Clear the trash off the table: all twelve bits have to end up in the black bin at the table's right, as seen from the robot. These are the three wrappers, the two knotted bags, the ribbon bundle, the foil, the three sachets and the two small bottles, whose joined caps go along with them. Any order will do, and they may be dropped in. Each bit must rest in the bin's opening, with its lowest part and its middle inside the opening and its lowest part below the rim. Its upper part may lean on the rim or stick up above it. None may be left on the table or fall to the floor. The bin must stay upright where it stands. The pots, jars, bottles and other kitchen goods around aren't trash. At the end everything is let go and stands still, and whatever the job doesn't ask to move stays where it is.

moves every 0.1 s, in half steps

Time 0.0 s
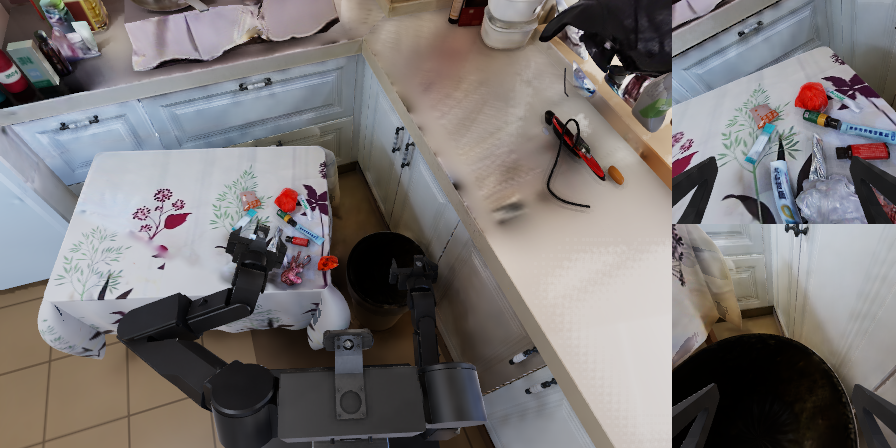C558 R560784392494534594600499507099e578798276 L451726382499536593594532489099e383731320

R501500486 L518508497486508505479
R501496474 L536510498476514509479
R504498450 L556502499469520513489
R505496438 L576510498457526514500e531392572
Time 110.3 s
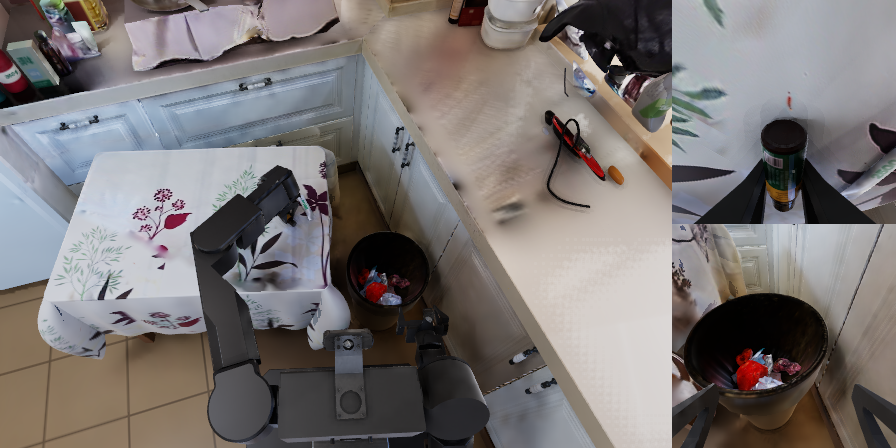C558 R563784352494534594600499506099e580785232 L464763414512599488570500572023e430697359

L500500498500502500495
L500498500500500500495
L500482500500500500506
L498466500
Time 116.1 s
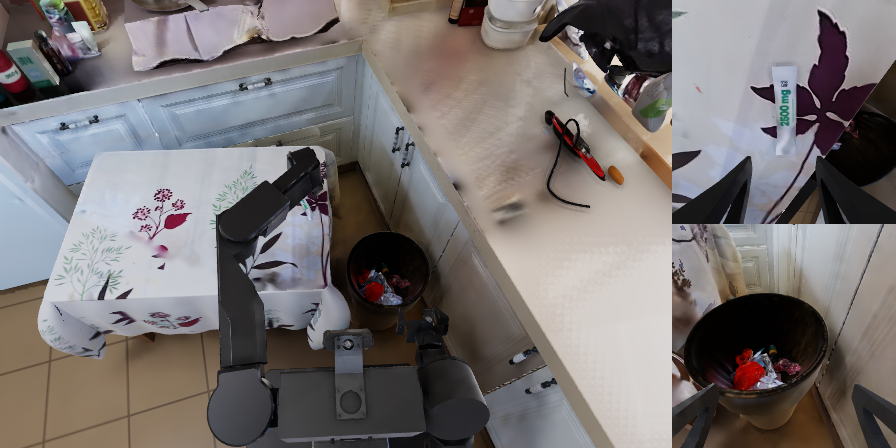C558 R563784352494534594600499506099e580785232 L477748425500600499589501545047e447685361

L488492509
hold
L506498498
L506500498
L506500498
L506498498
L506498498
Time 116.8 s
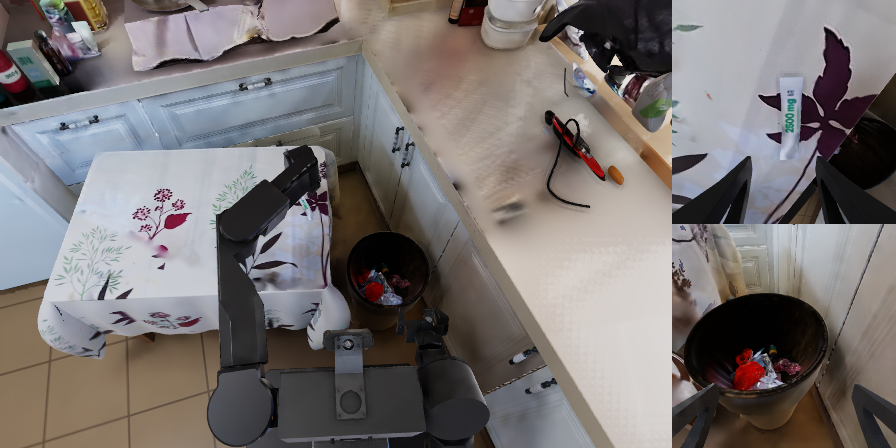C558 R563784352494534594600499506099e580785232 L476748426499600499589501546047e447685360

L504498498
hold
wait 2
L504522502500504500500
L506542504500508500500
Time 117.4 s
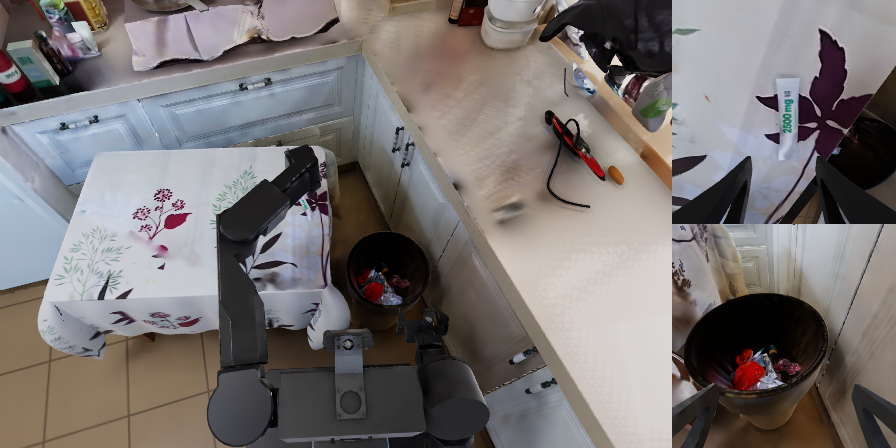C558 R563784352494534594600499506099e580785232 L476748427499600501590501543047e447686361

L508558500498506498500
L506572496
L504560496
L502542498
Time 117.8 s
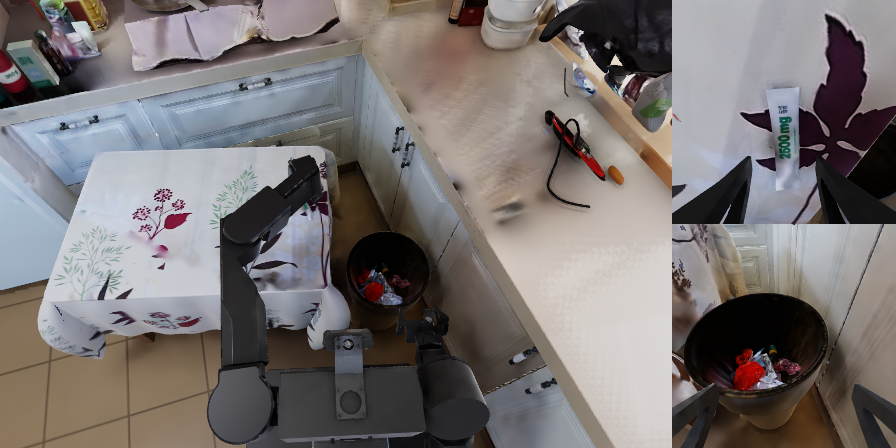C558 R563784352494534594600499506099e580785232 L477759426499600500591501541047e447692362

L500526500
L500524500
L498520500
L498518500
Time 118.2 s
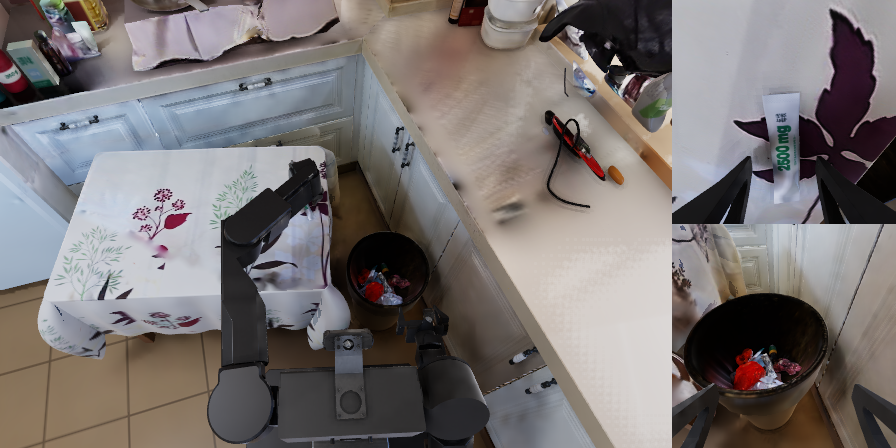C558 R563784352494534594600499506099e580785232 L477762426499600500591501541047e447694362

L498514500
L498514500
L498512500500500500495
L498510500500500500495
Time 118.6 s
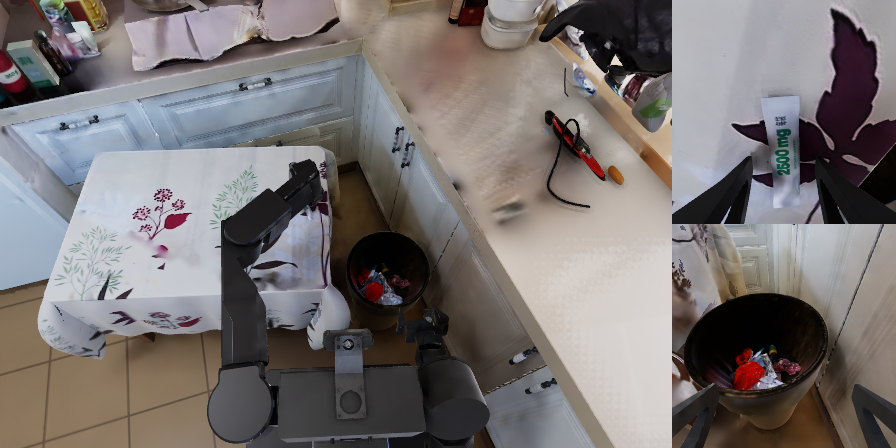C558 R563784352494534594600499506099e580785232 L477762427499600500591501541045e447694362

L500510500498500500492
L500510498498500498492
L498510500500498500492
L496508498500498500492
